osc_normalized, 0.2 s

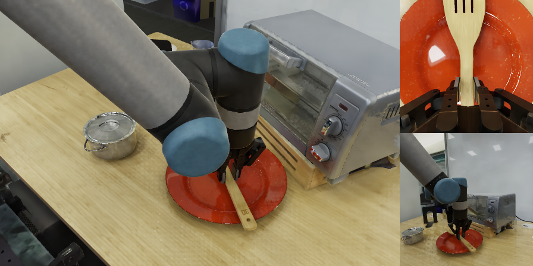R 513 -203 50, 5 7 -100, 83 -56 0, 19. Camera 101 -488 559, 58 51 -63, 66 -75 0

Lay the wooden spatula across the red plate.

[0.002, -0.002, 0.004, 0.000, 0.000, 0.000, 0.86]
